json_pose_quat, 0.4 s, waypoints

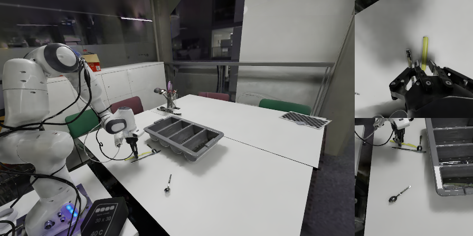R 410 115 13, 0 -2 -100, 36 93 -1, 34. Camera 51 -684 650, 63 65 -42, 69 -72 -7
{"arm": {"position": [0.410, 0.115, 0.013], "rotation": [0.003, 0.185, 0.983, -0.007], "gripper": 0.034}}

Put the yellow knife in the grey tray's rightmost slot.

{"arm": {"position": [0.409, 0.115, 0.015], "rotation": [0.003, 0.188, 0.982, -0.006], "gripper": 0.035}}
